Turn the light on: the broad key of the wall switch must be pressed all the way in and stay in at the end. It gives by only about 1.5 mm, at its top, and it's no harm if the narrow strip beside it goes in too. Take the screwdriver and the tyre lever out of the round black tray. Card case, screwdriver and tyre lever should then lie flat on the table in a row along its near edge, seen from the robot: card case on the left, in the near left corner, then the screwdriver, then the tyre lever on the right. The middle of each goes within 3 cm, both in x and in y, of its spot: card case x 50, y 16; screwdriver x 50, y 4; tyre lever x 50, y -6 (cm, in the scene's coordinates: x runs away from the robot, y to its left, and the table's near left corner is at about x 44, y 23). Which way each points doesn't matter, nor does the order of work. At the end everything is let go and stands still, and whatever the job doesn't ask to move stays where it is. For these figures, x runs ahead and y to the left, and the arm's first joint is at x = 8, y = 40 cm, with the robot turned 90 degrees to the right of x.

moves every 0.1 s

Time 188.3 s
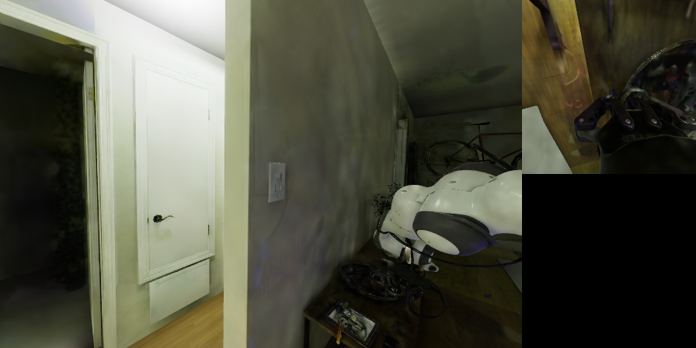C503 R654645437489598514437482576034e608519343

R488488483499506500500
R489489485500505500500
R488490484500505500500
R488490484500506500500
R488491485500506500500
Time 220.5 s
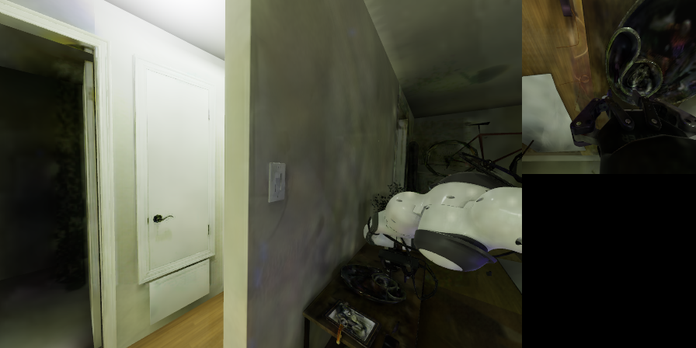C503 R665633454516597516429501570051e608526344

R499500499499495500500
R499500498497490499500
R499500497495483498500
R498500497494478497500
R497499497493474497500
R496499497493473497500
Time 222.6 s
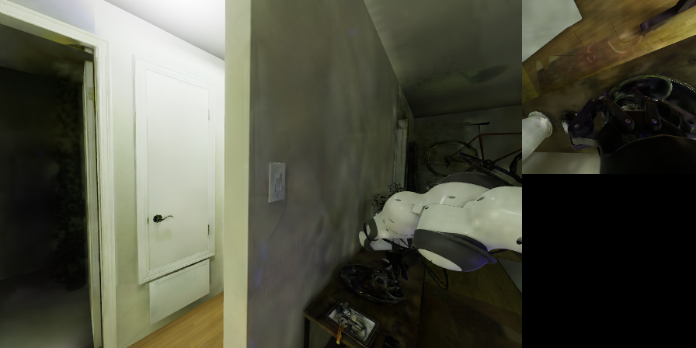C503 R665634448529596502412527460061e607526343

R490498496493473500500
R490498496494476500500
R491498496495478500500
R491498497498485501500
R492498497500490502500
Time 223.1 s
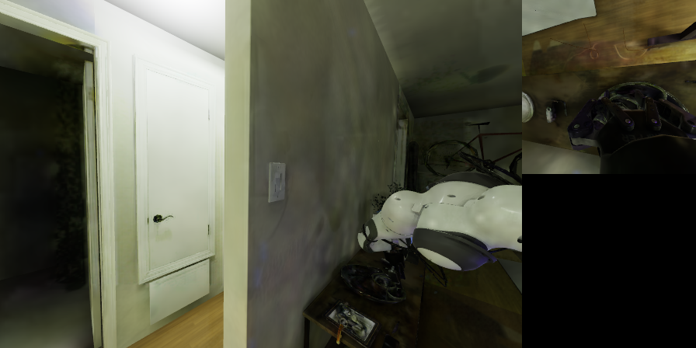C503 R664634447531595501427524436062e606525343

R492498498501494503500
R493498499502496503500
R493498499502496503500
R493498499502497503500
R494498499502498503500
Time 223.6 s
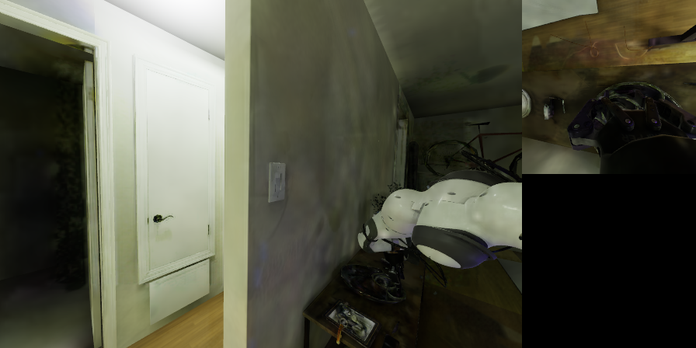C503 R663634447530595502430524433062e606524343

R496498499
R498498500
hold
hold
R502501501
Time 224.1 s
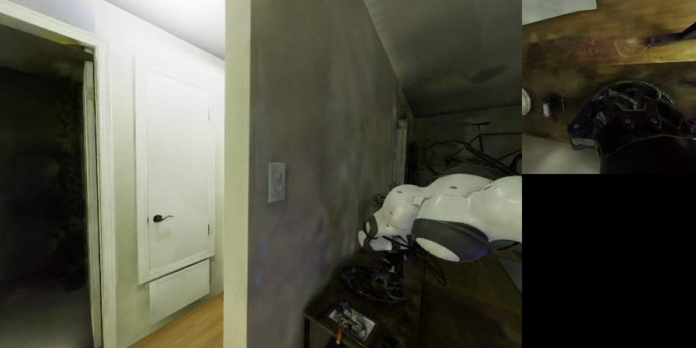C503 R662633446528596503429523433062e606521343

R502502501
R502502501
R501502502
R501501502
R501501502
R501501502
R501501501501505500500
R500501500501510502500
R499501499502517504493
R497501497503522506493
R495501496503526508491
R492501496503527510500
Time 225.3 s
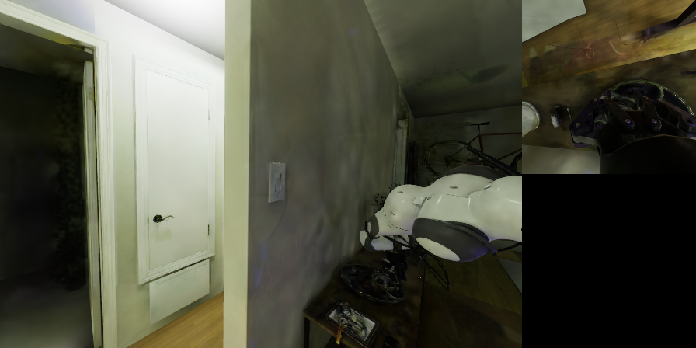C503 R663634445526597502417524449053e607521343

R490500496503528511492
R489498497502528511500
R489497497502528511493
R488496497502528511500
R488495497503529512493
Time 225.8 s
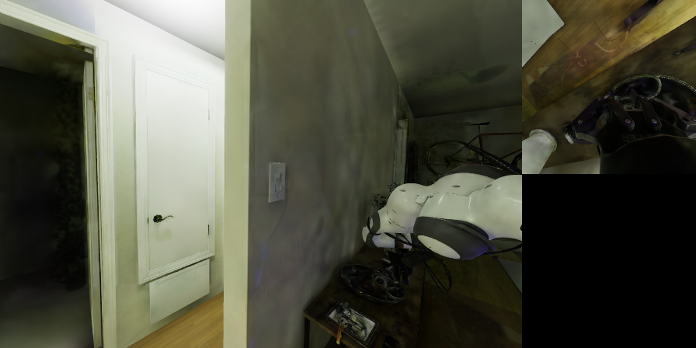C503 R663634444518598500404517480042e609521344

R488495496503529512500
R488496495503529512493
R489496493502528512500
R488496492502528512493
R488496491502528512500
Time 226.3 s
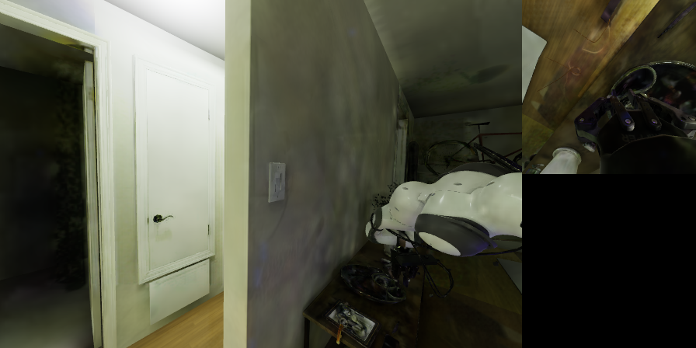C503 R662634444509600502401509509033e610520344

R487495491502528512493
R486495490502528512500
R486495490503529512493
R486495490503529513500
R486496491503528512493
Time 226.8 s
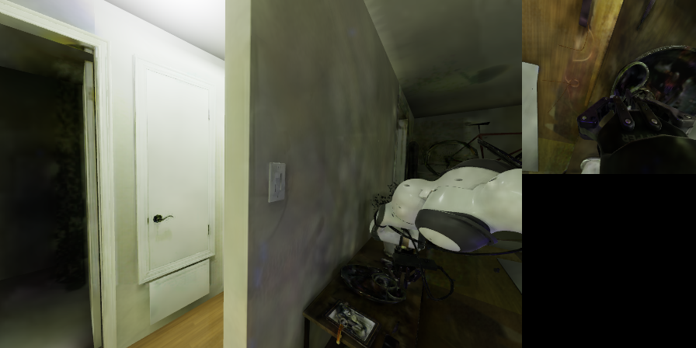C503 R661634442500600506410498544021e611517344

R487496492503528512500
R487496493503527511494
R488496494504526511500
R489499495503520509500
R489501495503515507500
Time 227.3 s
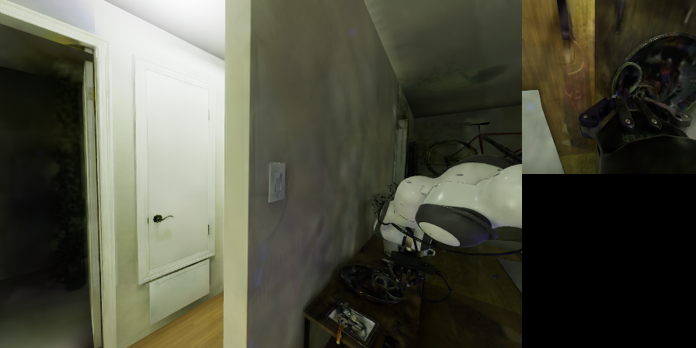C503 R659635440493599510426488566014e611515344

R490505496502510505500
R491507498501507504500
R492508499501505504500
R494505501501504503500
R496506502501503503500
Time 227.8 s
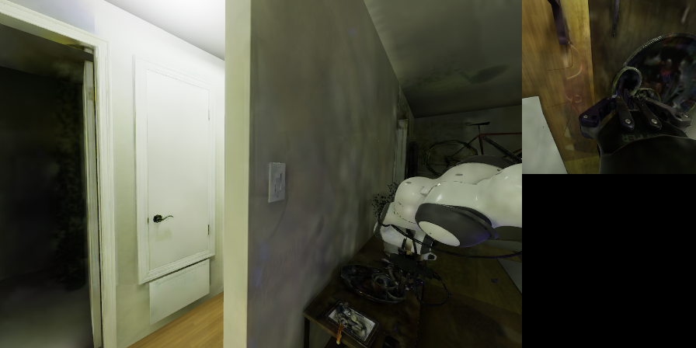C503 R657638439491599510430486570014e611515344

R497507502501503502500
R497509503501503502500
R497510504501502502500
R498509504501502502500
R498507505501502502500
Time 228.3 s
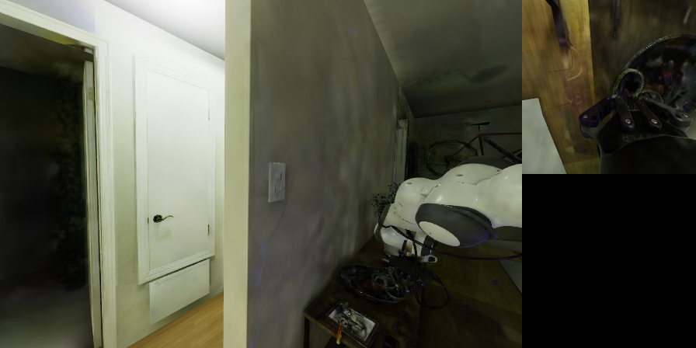C503 R657639438490599509430486570014e611516344

R498505506502502501500
R498505506
R498504506
R498504506
R498504505
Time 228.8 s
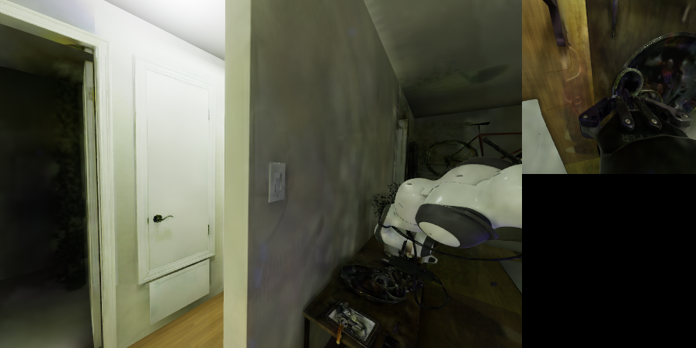C503 R657640439489599511431485571014e611516344

R499504504
R500502503
hold
hold
R502499500
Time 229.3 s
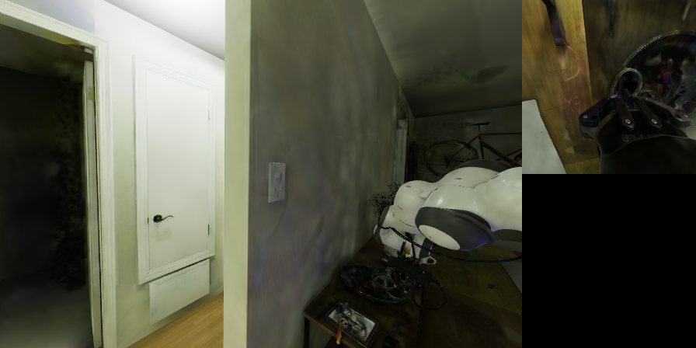C503 R656641440489599512431484571014e611517344

R502498500
R502498499
R501498499
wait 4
R499502499500501501500
R498504500500502502500
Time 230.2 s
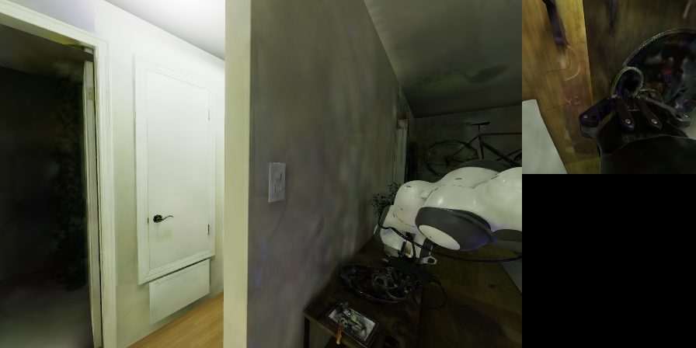C503 R657641440489599512432484571014e611517344

R498506501501503502500
R498508501501504502500
R498508501501503502500
R499507500
R499506500
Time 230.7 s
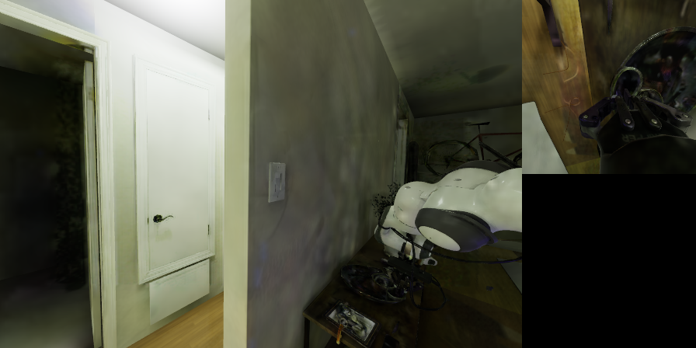C503 R656641440488598513434482573014e611518344

R499506500
R500506500
R500506500
R500505500
R500505500
R501503499
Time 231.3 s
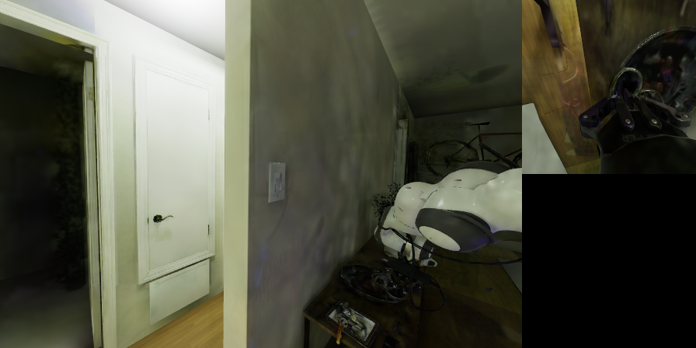C503 R656643441487598514434481573014e612518345

R502502499
R502500499
R502500499
R502500499
R502500499
R502500499
R501500499
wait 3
R501502499
R501503499
R502505499
R501506499
R501508499
R501509499
R501509499
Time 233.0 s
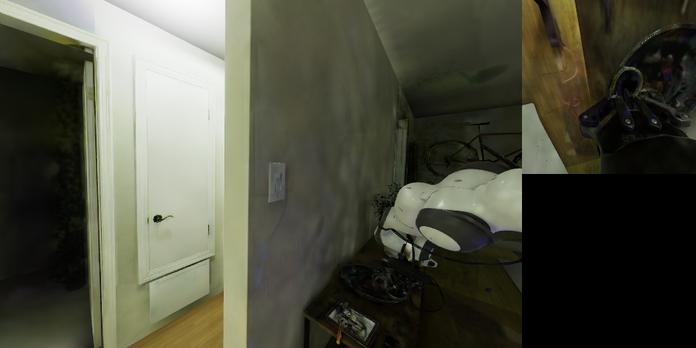C503 R656643441487598514435481573014e612519345

R501509498
R501508498
R501508498
R501508497
R501508497
R501508497
R501508497
R501508497
R501508497
R501508497
R501508497
R501508497
R500504497
R500501498
R499497498
R499494498
R497494497498504499496
R495494496496507499500
R493494494495511498492
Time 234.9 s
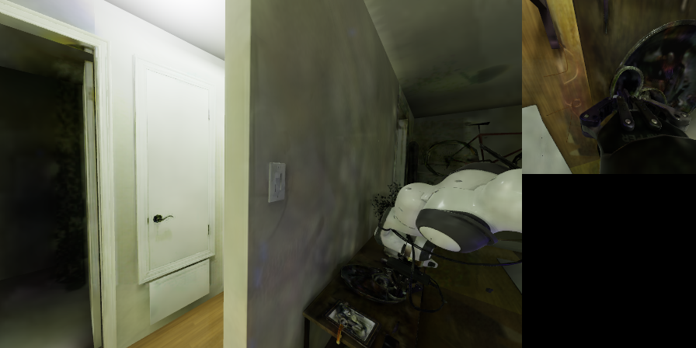C503 R656643441488598514437482575010e612519345

R490494494494514497495
R490496494494512497500
R490496496495509498500
R492497497497505498500
R494499498497503499500
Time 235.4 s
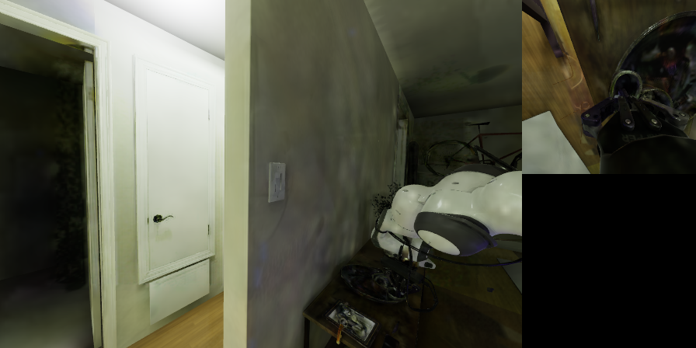C503 R655644440491599511448486584004e610520344

R495501498497502499496
R496503498497502499496
R496505498497501499500
R495506498497501499500
R496505498497501499500
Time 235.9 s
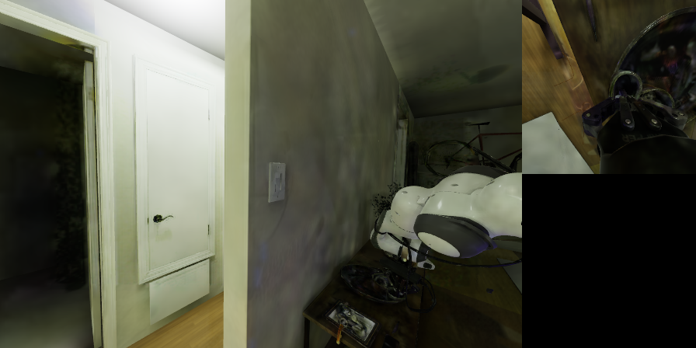C503 R654645440492599511451487586000e610521344

R497504497497500499500
R497503496497500499500
R498503496497500499500
R498503496497500499500
R498503495497499499500
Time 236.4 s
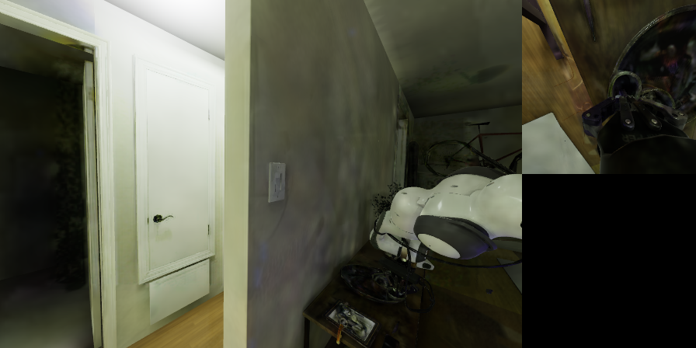C503 R654646441492599511451487586000e610522344

R498502495497499499500
R498502495
R498502495
R498502495
R498502495
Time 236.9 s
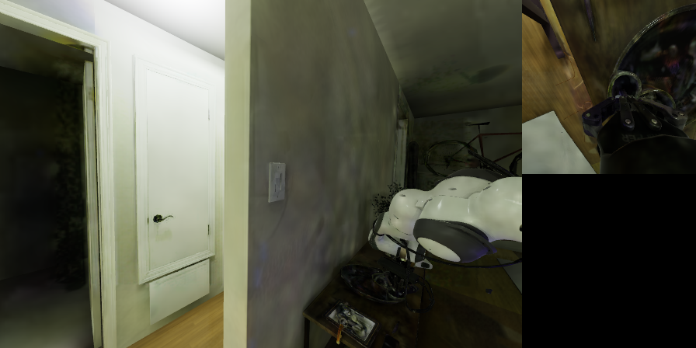C503 R654646441494599509450489586000e609523344

R498502495
R498502495
R500501496
R501501497
R503501498
R504501500500500501500
R505501501
R507501502
R508501503
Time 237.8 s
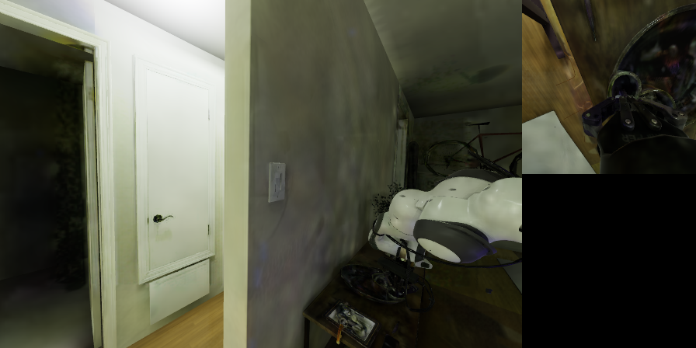C503 R654646441494599509450489586000e609523344

R510501504501500502500
R509501503
R508501503
R506501502
R504501502
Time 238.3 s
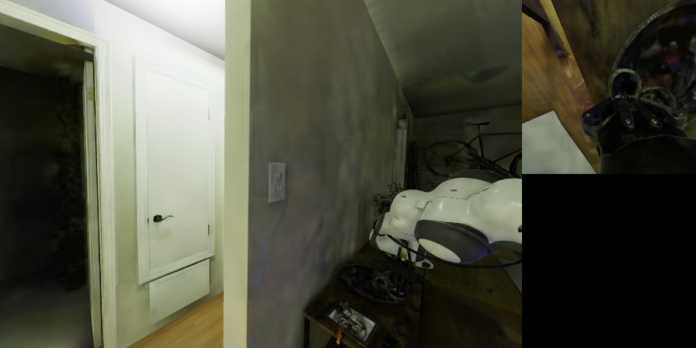C503 R656646441494599509451489586000e610524345

R504501501
R504500501
R504500501
R503500501
R502501501
hold
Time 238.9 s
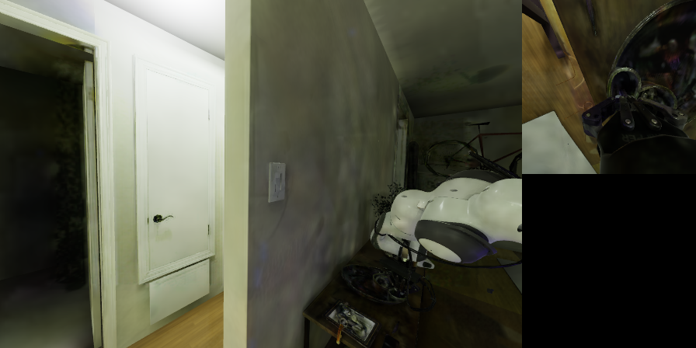C503 R657646441493599509451489587000e611524345

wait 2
R501500502
R502500502502497502500
R503499503503496503500
R503499503503496503500
R503498504504496504500
R502498504504496504500
